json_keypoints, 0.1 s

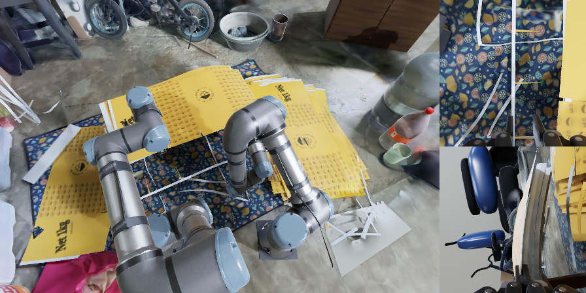R 573 -139 245, 98 20 -2, -5 15 -99, 4. L 314 242 392, 0 0 -100, 91 42 0, 24. Camera -151 12 1208, 50 -1 -86, -1 -100 0
{"right": {"points": [455.7, -163.3, 246.6, 573.7, -140.7, 256.5, 572.6, -137.2, 233.1]}, "left": {"points": [313.3, 241.5, 512.0, 333.7, 251.0, 392.1, 294.0, 232.4, 391.9]}}

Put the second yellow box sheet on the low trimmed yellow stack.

{"right": {"points": [456.6, -163.0, 262.9, 574.4, -140.7, 273.8, 574.2, -138.6, 253.9]}, "left": {"points": [313.3, 241.5, 512.0, 333.8, 251.1, 392.1, 293.9, 232.4, 391.9]}}
